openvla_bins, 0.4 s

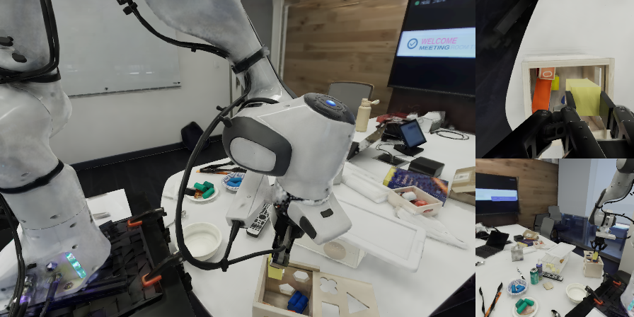R 83 209 493, -11 81 58, 31 -53 79, 29. Camera 628, -1 -90 -43

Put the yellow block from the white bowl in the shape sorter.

128 128 128 128 128 128 0
